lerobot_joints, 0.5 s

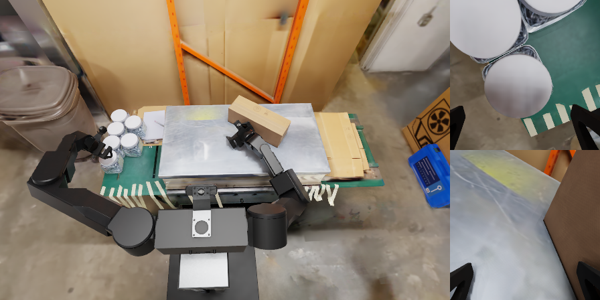R joints -33 30 32 -88 -34 15 40, 563 -147 198, 72 49 -48, 63 -75 18, 98. L joints 85 -63 -112 54 89 -34 -53, 475 531 169, 17 -9 -98, -44 -90 1, 100. Camera -185 -48 1254, 52 -3 -86, -4 -100 2
{"right_j1.pos": -33.5, "right_j2.pos": 30.0, "right_j3.pos": 31.7, "right_j4.pos": -88.3, "right_j5.pos": -34.3, "right_j6.pos": 15.0, "right_j7.pos": 40.2, "right_grip.pos": 98, "left_j1.pos": 85.4, "left_j2.pos": -63.4, "left_j3.pos": -111.9, "left_j4.pos": 54.5, "left_j5.pos": 88.7, "left_j6.pos": -33.8, "left_j7.pos": -52.6, "left_grip.pos": 100}

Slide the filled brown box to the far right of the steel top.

{"right_j1.pos": -33.8, "right_j2.pos": 31.0, "right_j3.pos": 30.5, "right_j4.pos": -85.1, "right_j5.pos": -33.7, "right_j6.pos": 14.4, "right_j7.pos": 39.0, "right_grip.pos": 100, "left_j1.pos": 85.4, "left_j2.pos": -63.4, "left_j3.pos": -111.9, "left_j4.pos": 54.5, "left_j5.pos": 88.7, "left_j6.pos": -33.8, "left_j7.pos": -52.6, "left_grip.pos": 100}
